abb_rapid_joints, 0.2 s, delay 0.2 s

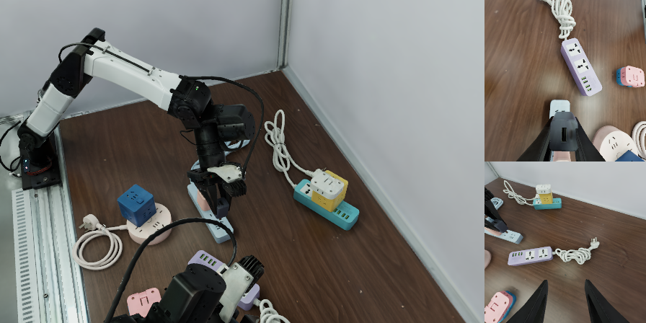R joints 25 63 48 -27 0 0, 305 -258 188, 68 31 -66, 42 -91 0, 51. L joints -37 129 110 -50 31 36, 362 21 97, -6 -60 -80, -97 -15 18, 27. Camera 185 -572 896, 24 64 -73, 94 -35 0
T_ROB_R: MoveAbsJ [25.2,63.1,48.5,-26.5,-0.2,0.3], vmax, fine, tool0;
T_ROB_R: g_MoveTo 51.0;
T_ROB_L: MoveAbsJ [-36.9,128.8,110.0,-49.9,30.5,35.6], vmax, fine, tool0;
T_ROB_L: g_MoveTo 27.5;

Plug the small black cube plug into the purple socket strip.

T_ROB_R: g_MoveTo 51.6;
T_ROB_L: MoveAbsJ [-36.8,128.2,109.5,-49.5,30.7,35.7], vmax, fine, tool0;
T_ROB_L: g_MoveTo 0.0;
